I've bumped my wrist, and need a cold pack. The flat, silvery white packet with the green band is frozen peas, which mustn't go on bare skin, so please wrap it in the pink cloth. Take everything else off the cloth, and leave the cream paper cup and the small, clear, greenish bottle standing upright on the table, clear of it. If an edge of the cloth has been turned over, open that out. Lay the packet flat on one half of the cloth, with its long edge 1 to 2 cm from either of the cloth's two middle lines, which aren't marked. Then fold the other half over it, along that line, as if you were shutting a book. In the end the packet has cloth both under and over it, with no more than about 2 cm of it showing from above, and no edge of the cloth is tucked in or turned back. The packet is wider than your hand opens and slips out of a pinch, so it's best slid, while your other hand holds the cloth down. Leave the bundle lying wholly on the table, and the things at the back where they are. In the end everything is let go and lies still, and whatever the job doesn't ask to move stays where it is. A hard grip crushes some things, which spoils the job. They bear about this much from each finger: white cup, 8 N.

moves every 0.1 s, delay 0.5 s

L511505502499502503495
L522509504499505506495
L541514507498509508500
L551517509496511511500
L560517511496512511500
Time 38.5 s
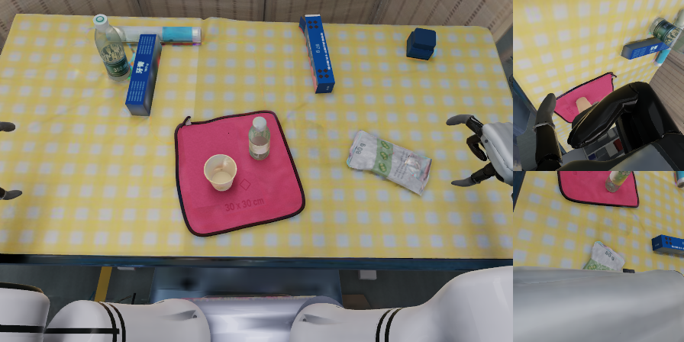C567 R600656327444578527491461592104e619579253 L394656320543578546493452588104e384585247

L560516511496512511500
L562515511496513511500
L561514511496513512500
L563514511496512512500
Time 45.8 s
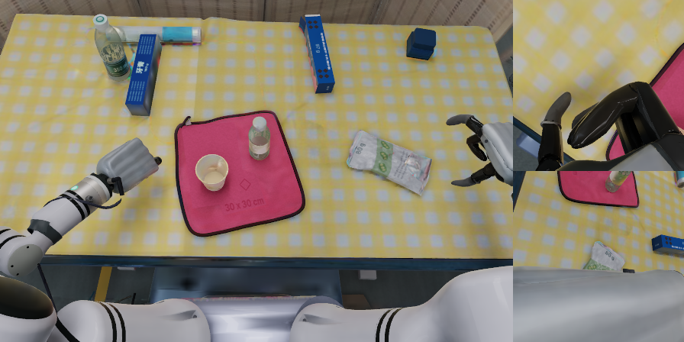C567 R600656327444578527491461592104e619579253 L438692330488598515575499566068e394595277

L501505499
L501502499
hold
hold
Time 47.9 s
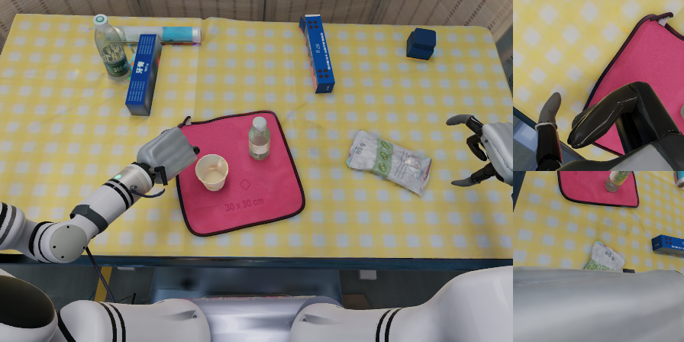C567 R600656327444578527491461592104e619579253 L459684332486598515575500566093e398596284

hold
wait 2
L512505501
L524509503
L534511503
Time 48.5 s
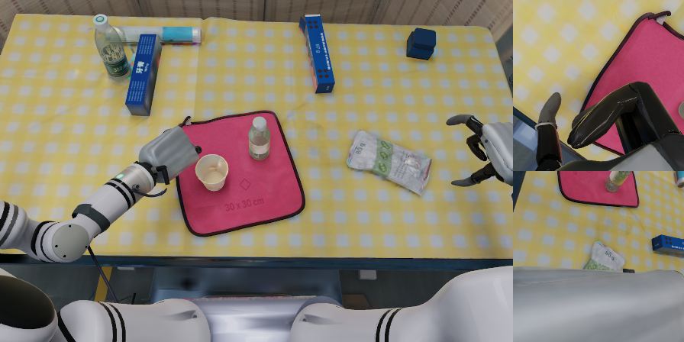C567 R600656327444578527491461592104e619579253 L459683332487598515575500566093e400597285

L536510505
L533513504
L527515503
L517518502
L511518501
L504515501
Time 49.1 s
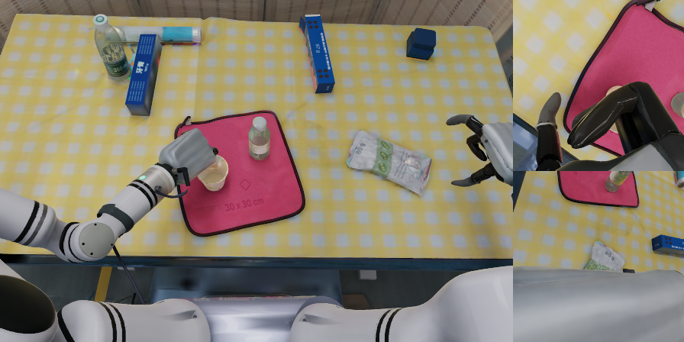C567 R600656327444578527491461592104e619579253 L470687333486598515575500566093e405603289

L503513499
L500507500
L499503499
hold
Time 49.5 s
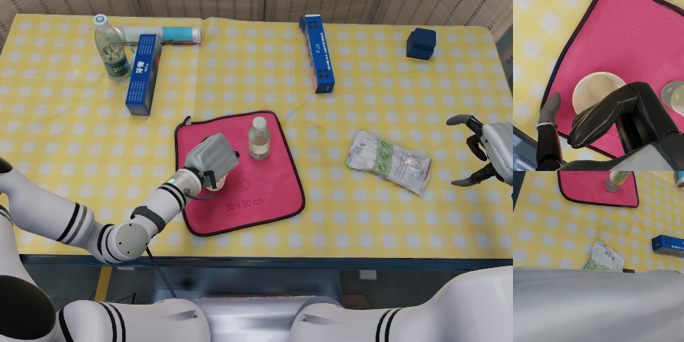C567 R600656327444578527491461592104e619579253 L479692334487598515575500566093e413611291

L498501500
L498501500
L498501500
hold
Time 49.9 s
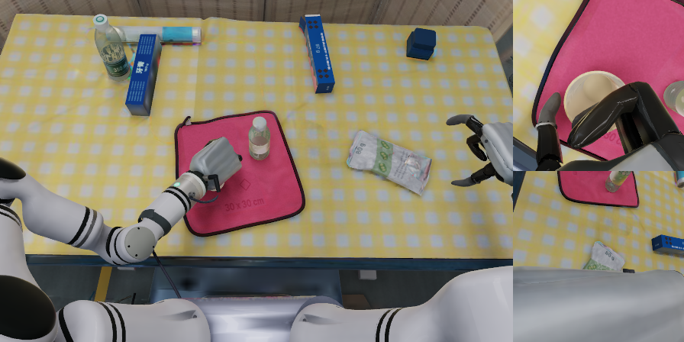C567 R600656327444578527491461592104e619579253 L481697334487598515575500566093e416615291

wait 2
L500500500500500501495
L500500500500500501495
L501499500500500500495
L501499500501500500495
L501499500501500500495
L500501499500500500495
L499501500500500500495
L499501500500500500495
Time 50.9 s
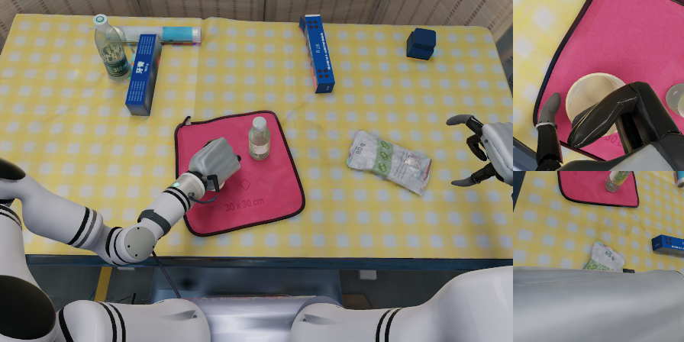C567 R600656327444578527491461592104e619579253 L480697334486598515575500566093e416615291

L500500500500500500495
L500500500500500500495
L500500500500500500495
L500500500500500500495
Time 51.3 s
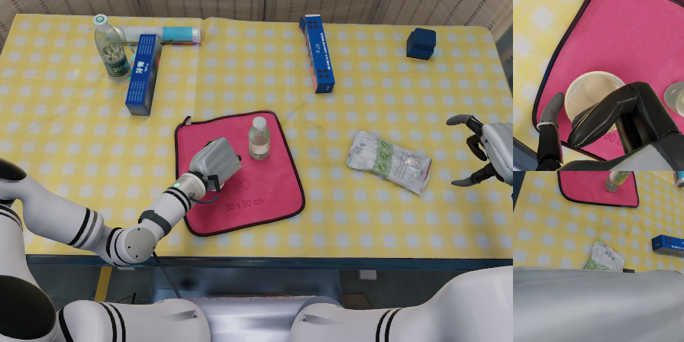C567 R600656327444578527491461592104e619579253 L480697334487598516575500566084e416615291

L500500500500500500495
L500500500500500500495
L500500500500500500495
hold
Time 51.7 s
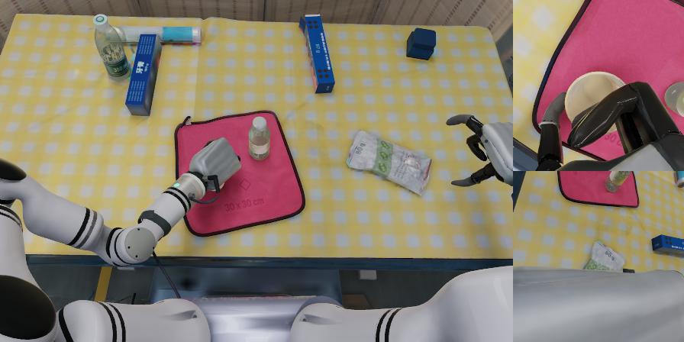C567 R600656327444578527491461592104e619579253 L480697334486598516575500566076e416615291

hold
hold
hold
hold
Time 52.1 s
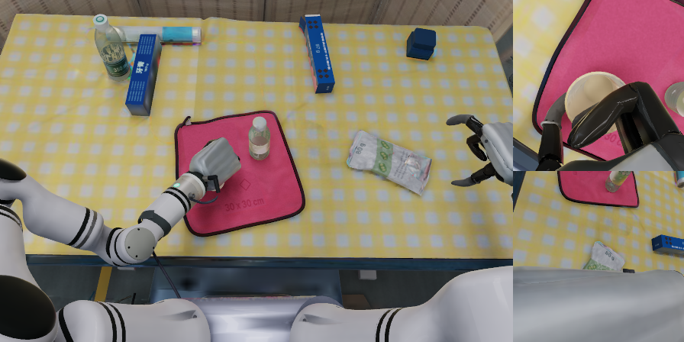C567 R600656327444578527491461592104e619579253 L480697334486598516575500566067e416615291

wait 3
L498491500
L497482500
L487474501
L478470500
L463475498
L453481496
L449490495
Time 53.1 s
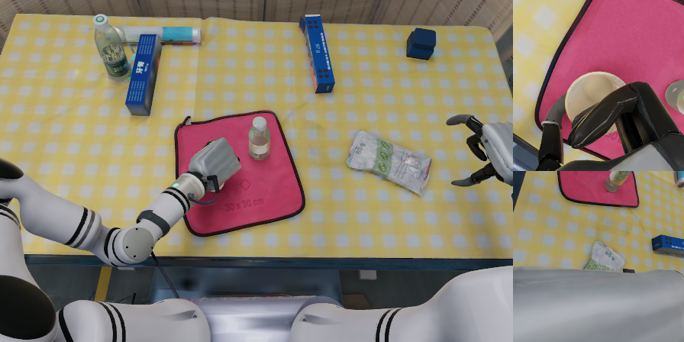C567 R600656327444578527491461592104e619579253 L480696333487598515575500566065e415614291

L451496496
L454503495
L457506496
L463509495
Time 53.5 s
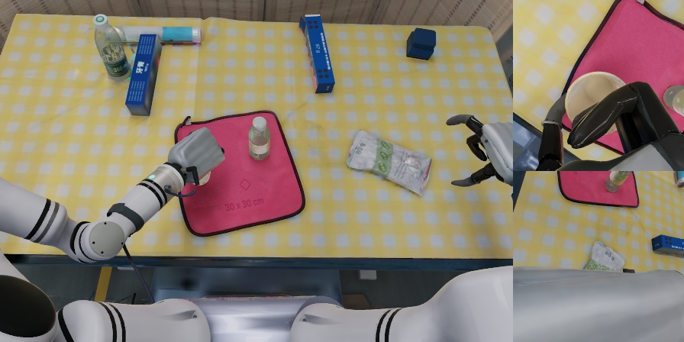C567 R600656327444578527491461592104e619579253 L470685333488598515575499566065e406602289

L466511496
L471513496
L474513498
L481515498
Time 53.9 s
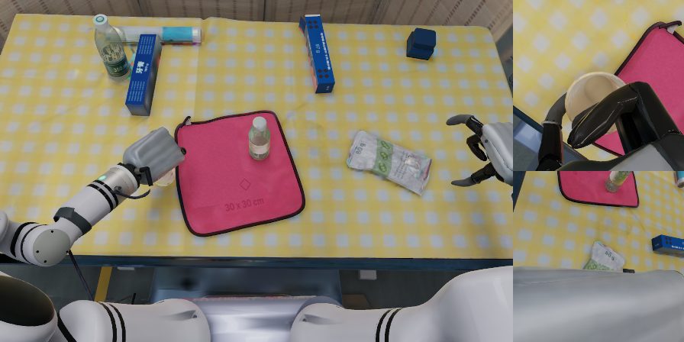C567 R600656327444578527491461592104e619579253 L450684331488598515575499567065e396593282

L486516498
L492516498
L495515498
L498512498
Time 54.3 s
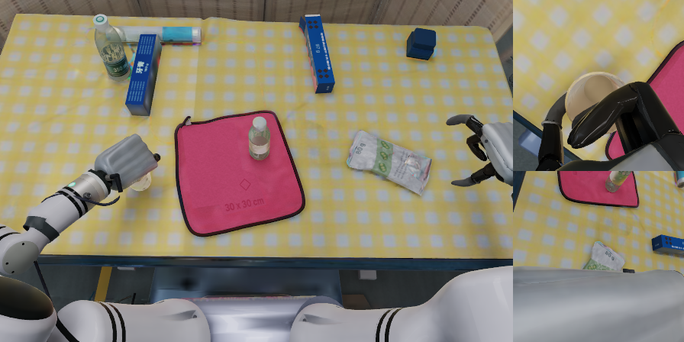C567 R600656327444578527491461592104e619579253 L437689330487598515575500566065e393592277

L500509499
L501505500
hold
hold
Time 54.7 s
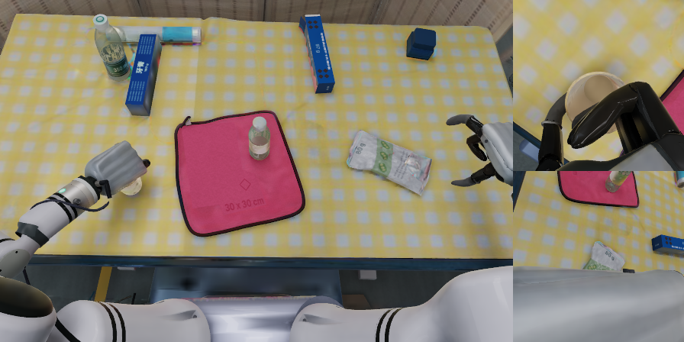C567 R600656327444578527491461592104e619579253 L431695330486598516575500566065e393596276

hold
L500500500500500500540
L500500500500500500540
L500500500500500500519
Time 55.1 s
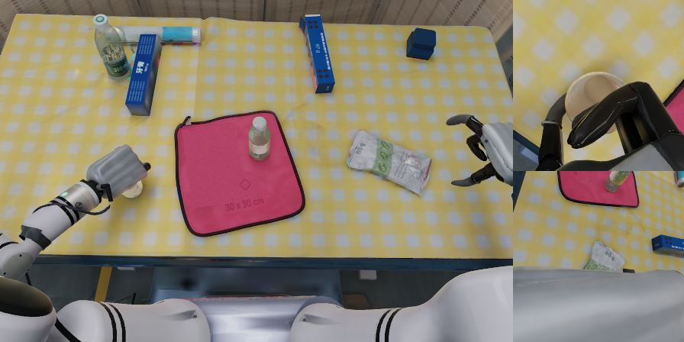C567 R600656327444578527491461592104e619579253 L431698330486598516575500566065e394599276

L500500500500500500506
hold
hold
hold
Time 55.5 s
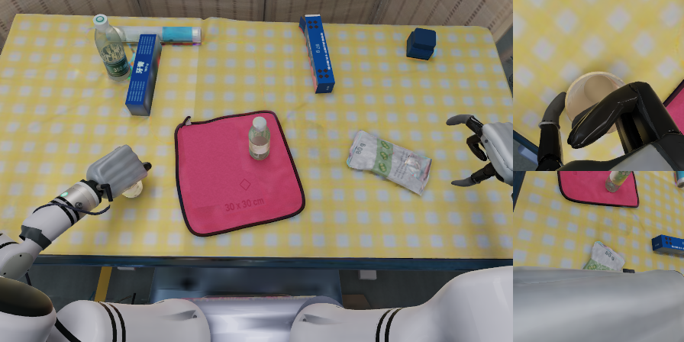C567 R600656327444578527491461592104e619579253 L431698330486598516575500566086e394600276

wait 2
L500489500
L500479500
L504470504
L510467506
L527468513
L540470518
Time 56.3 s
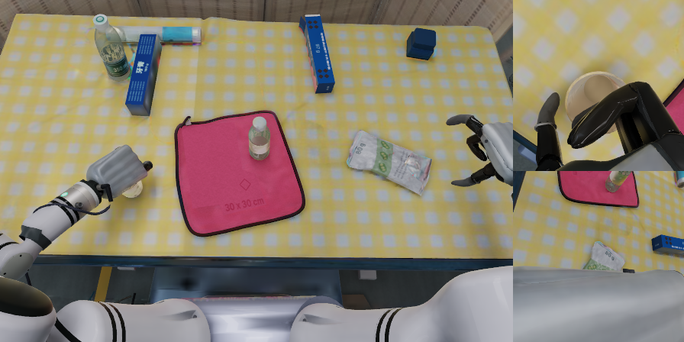C567 R600656327444578527491461592104e619579253 L431698329487598516575500566096e394598276

L552473520
L554477520
L558482520
L559484520
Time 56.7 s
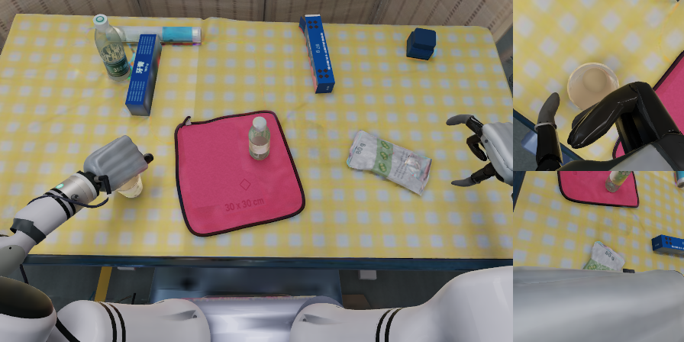C567 R600656327444578527491461592104e619579253 L435687330486598516575500566096e393590277

L556487519
L554490518
L546494514
L539496512
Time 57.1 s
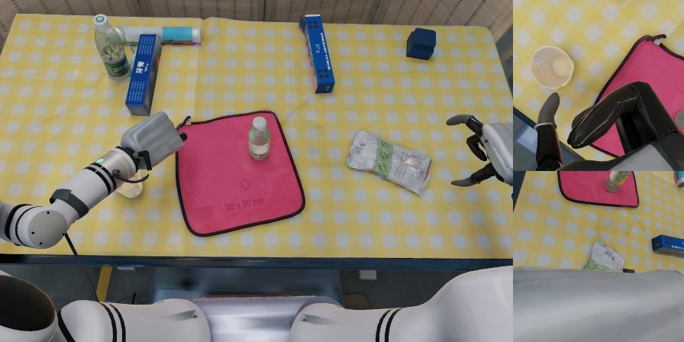C567 R600656327444578527491461592104e619579253 L455676338485598516575500566096e399586286

L527498509
L519498507
L509499503
L504499501
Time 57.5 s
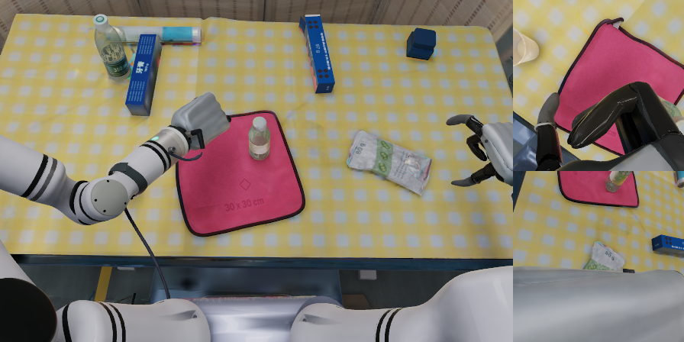C567 R600656327444578527491461592104e619579253 L477672345486598516575500566096e413588299

hold
hold
hold
L511499504500500500465
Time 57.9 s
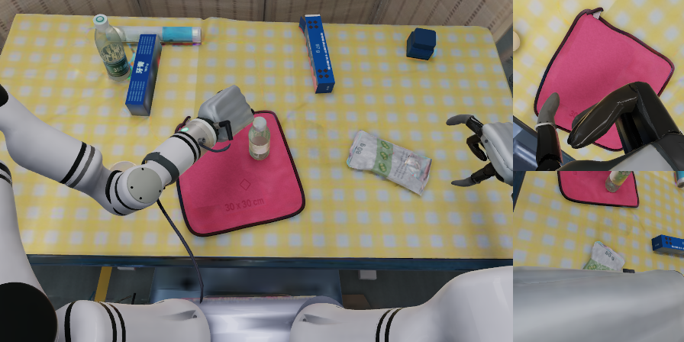C567 R600656327444578527491461592104e619579253 L487671348486598516575500566096e422589304

L521500508500500500465
L532495510500501500487
L537491511
L535499510
L530511508
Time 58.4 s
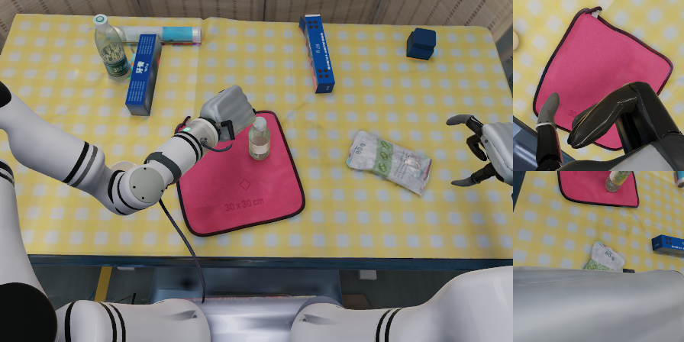C567 R600656327444578527491461592104e619579253 L488671348486598515575500566089e424589305

L519521503
L512523500
L504522499
L502519499
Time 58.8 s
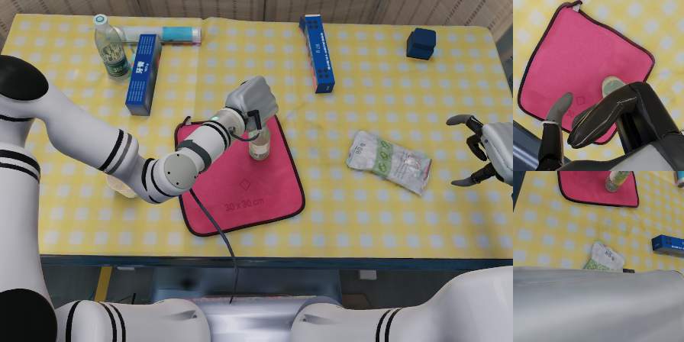C567 R600656327444578527491461592104e619579253 L500669353486598516575500566064e434589308

L500515500
L500512499
L499507499
L500503499
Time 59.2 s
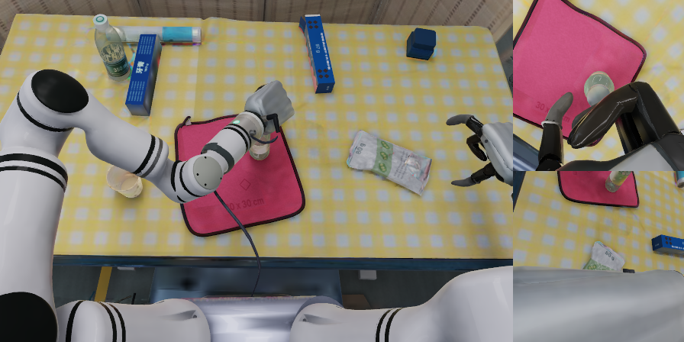C567 R600656327444578527491461592104e619579253 L507676355486598516575500566064e441594309

hold
hold
hold
L499501499500500499460
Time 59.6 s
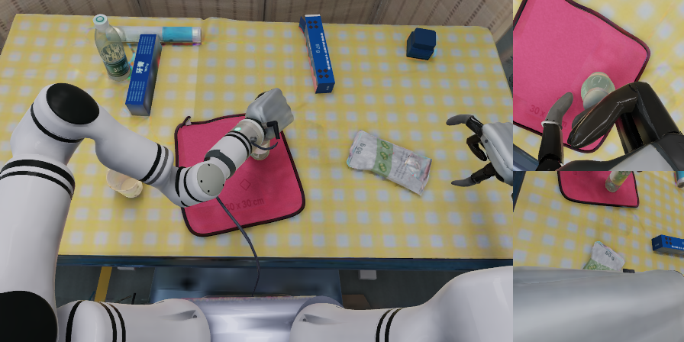C567 R600656327444578527491461592104e619579253 L508682355486598516575500566064e443599308

L499501499500500500460
L499501499500500500479
L500501499499500500489
L500500499499500500489
L500500499500500500489
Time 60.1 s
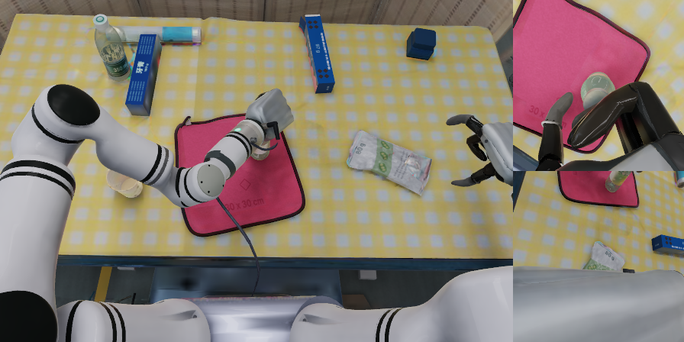C567 R600656327444578527491461592104e619579253 L508682355487598516575500566052e443600308

hold
hold
hold
hold
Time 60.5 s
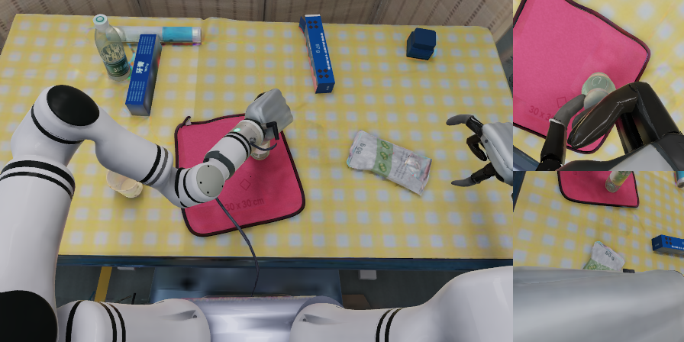C567 R600656327444578527491461592104e619579253 L507682355486598516575500566030e442600308

L495493500
L489485500
L473481506
L460481508
L448486508
L442488508
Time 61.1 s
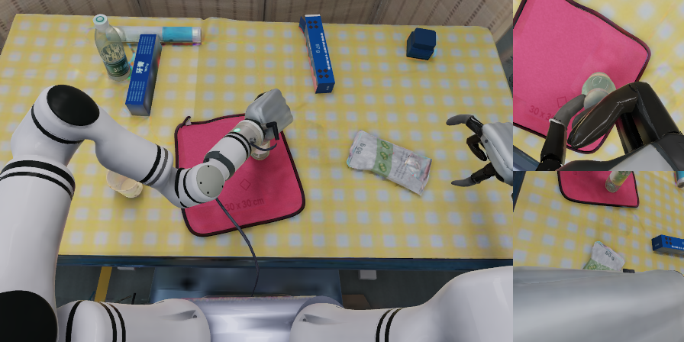C567 R600656327444578527491461592104e619579253 L507682354487598516575500566030e441599308

L437492508
L438494507
L441496505
L443497505
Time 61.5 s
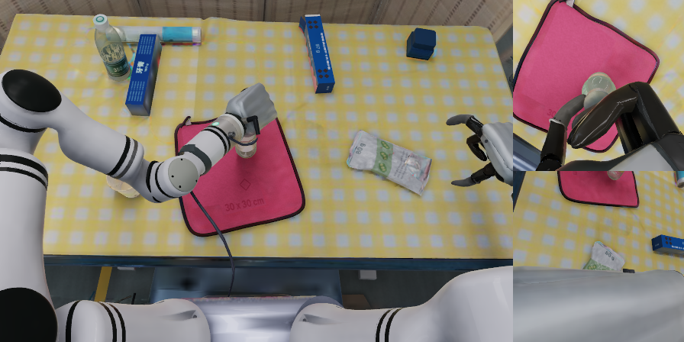C567 R600656327444578527491461592104e619579253 L496677354487598515576500565030e431592307

L447500506
L449501506
L455501506
L458502506
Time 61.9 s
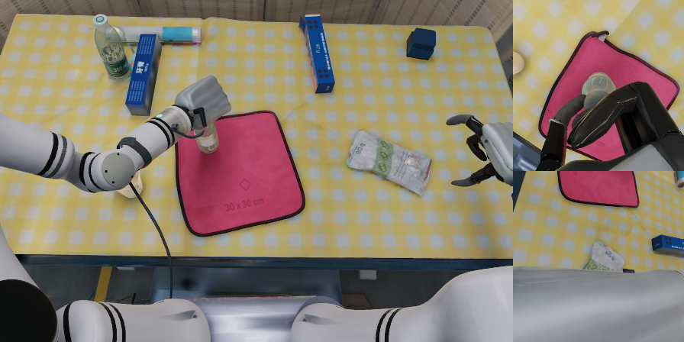C567 R600656327444578527491461592104e619579253 L473675356488598514575500566030e413586300

L464503505
L466504504
L471505504
L475505504
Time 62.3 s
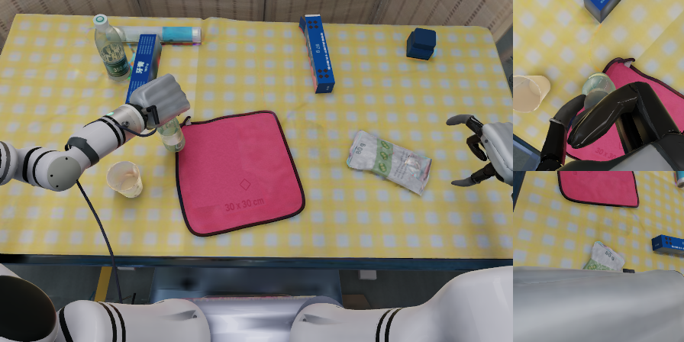C567 R600656327444578527491461592104e619579253 L452676357488598514575500566030e401584290

L482507503
L486508503
L492507502
L496506502
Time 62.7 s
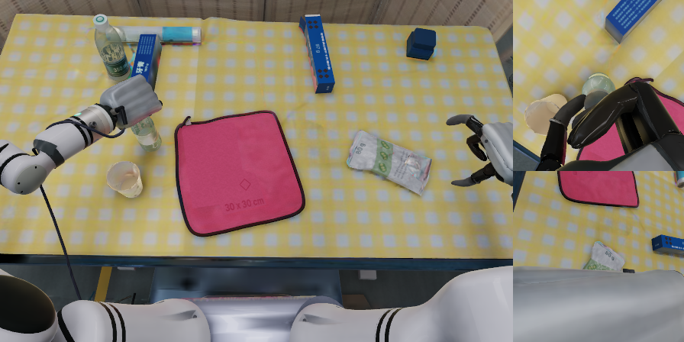C567 R600656327444578527491461592104e619579253 L438679358487598514575500567030e398584286

L499503502
hold
hold
hold
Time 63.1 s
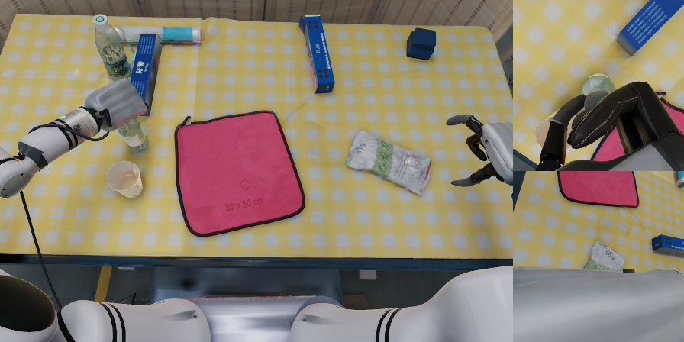C567 R600656327444578527491461592104e619579253 L431683359487598515575500566030e397587285

hold
hold
hold
hold
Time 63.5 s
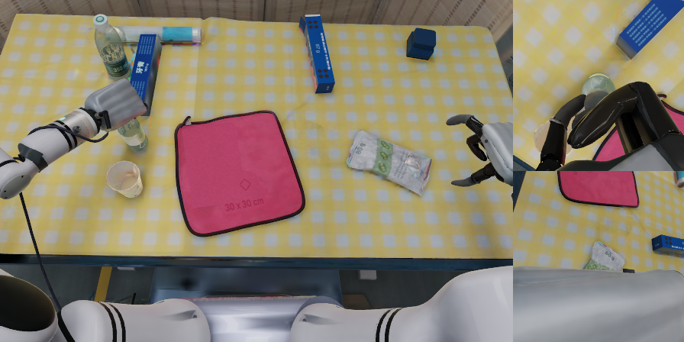C567 R600656327444578527491461592104e619579253 L430683360487598516575499566030e398588285

R503509502498503497460 L499501499499500500540
R507517503495506495460 L499501499499500500540
R510529505491511493479 L499501500500500501523
R513537507489514490495 L498501500500500501508
R512543507488516490500 L499491499500500501505
R512544508488516489500 L499481499
R511545508487516490500 L505474500
R511544510488517490500 L512471499
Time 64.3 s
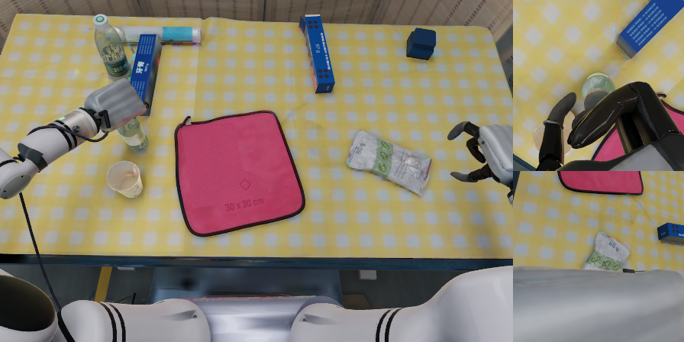C567 R603661328451583527495467594061e619580254 L430683360487598516575499566057e398588285

R510542510489516490500 L530490490502502499500
R510539510490515491500 L540508484502503500500
R509532508492512492500 L548523477500503499500
R506526507493510493500 L547525478500503498500
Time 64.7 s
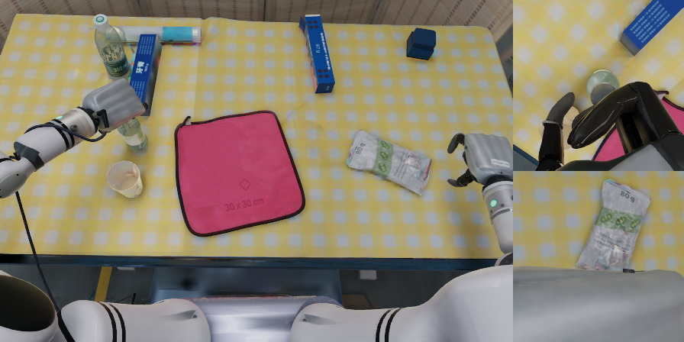C567 R611679331474595520513483598057e617587260 L430680358486598514575501566060e397585285

R505519506495507495500 L546527479501503498500
R502513505497505497500 L545528479502503499500
R501507502499503498500 L546529478501503499500
R499502502 L545529480501503499500
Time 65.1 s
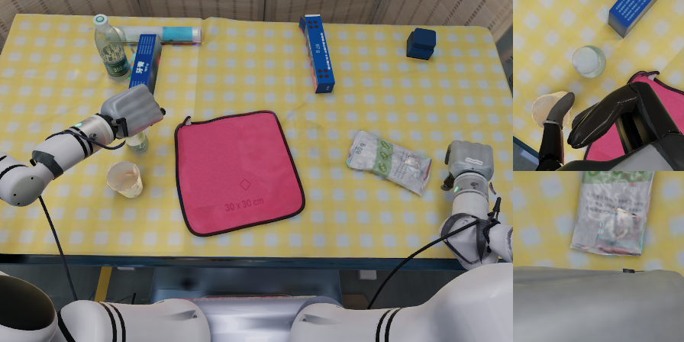C567 R617696333493600506533496594057e612600271 L443679352484597517578501563060e397586284

L542526482501503499500
L540523483501503500500
L533518487
L528515489502501500500
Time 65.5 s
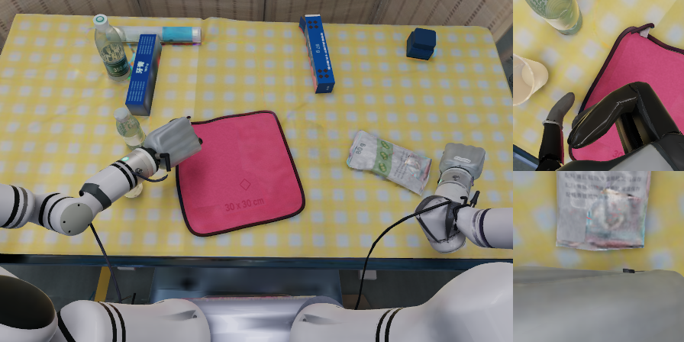C567 R620703335500600500541500591057e606607277 L459690343486597519581501558060e400599285

L519509494
L514505496501501500500
L505501501
L500499503
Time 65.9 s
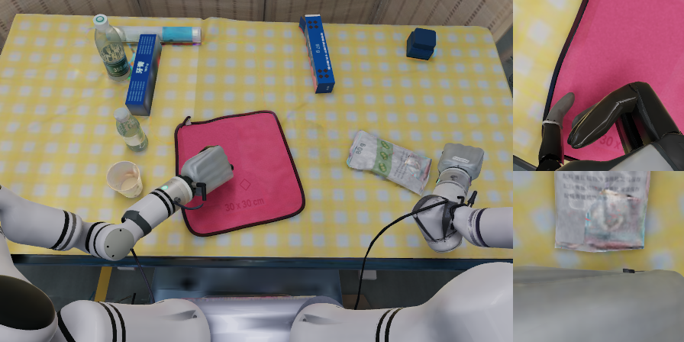C567 R619704335500600500542500591057e605608278 L478703333486597520585501553060e410616285

L498498504
L499498504
L499498504
L499498503
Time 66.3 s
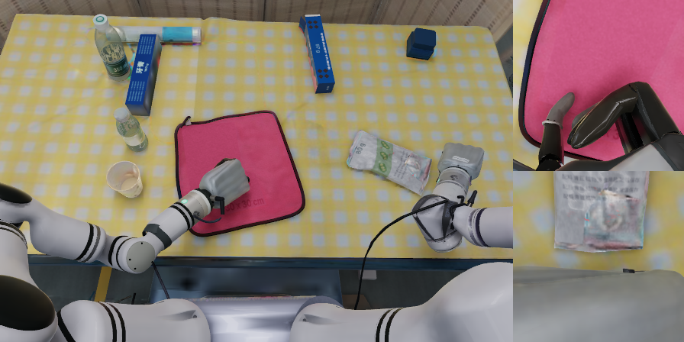C567 R619703335500600500542500591057e605608278 L486707328487597521586500552060e416622284

L499499502
hold
hold
hold
hold
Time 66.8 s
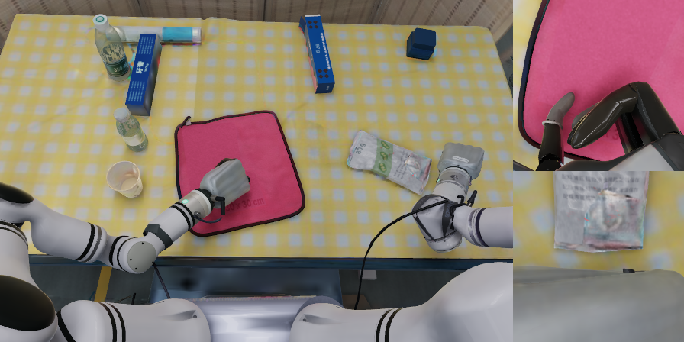C567 R619703335500600500542500591057e605608278 L486707329487597521586500552060e416622284

L500502500500500500466
L500505500500500500466
L501507499500500500487
L501507498
L501506498
L500506498
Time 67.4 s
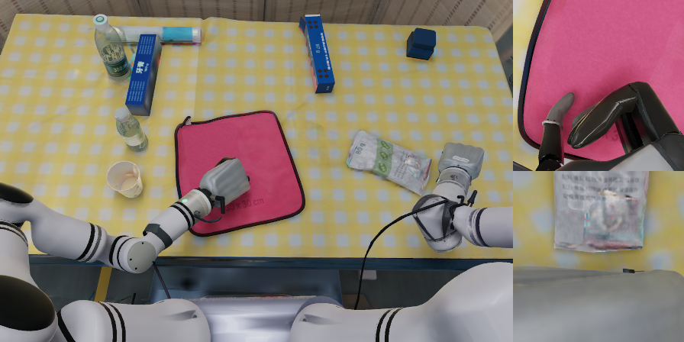C567 R619703335500600500542500591057e605608278 L485707329486597522585500552053e416622284

L500506498
L500506498
L500505498
L500506497
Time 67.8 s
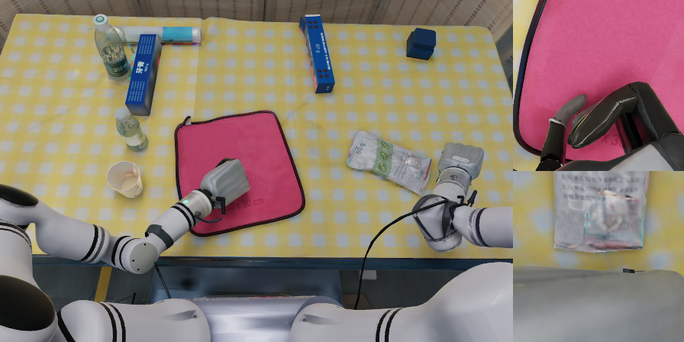C567 R619703335500600500542500591057e605608278 L486709330486597522585500552029e417624284

L500500500500500500500
L500500500
hold
hold
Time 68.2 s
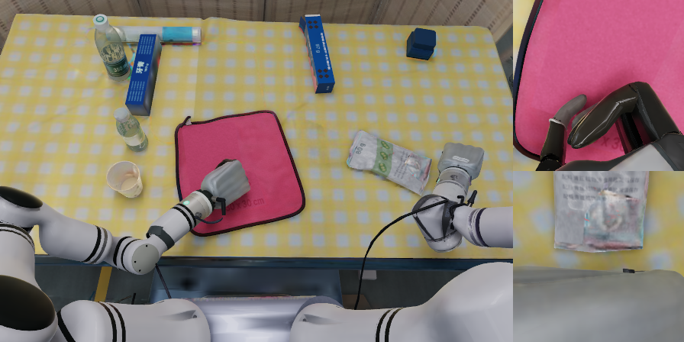C567 R619703335500600500542500591057e605608278 L486711330487596523585500552029e418625283

hold
R499506499 L499502499
R498512499 L500503499
R498515498 L499503499
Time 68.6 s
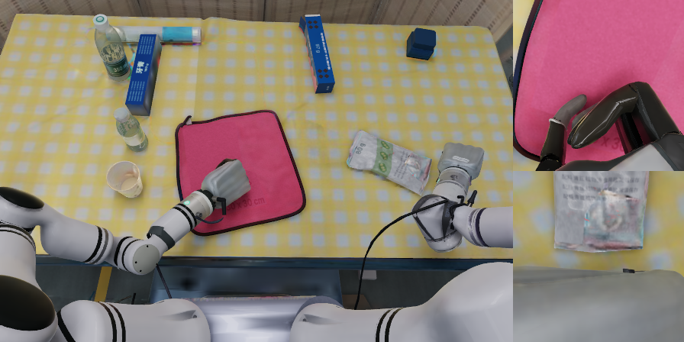C567 R619703335500600500542500591057e605608278 L486711330487596523585499552029e418625283

R498515497 L500502499
R495510499 L500502499
R490506501 L499502499
R488502505500500501500 L499502499
R487500507 L499502498
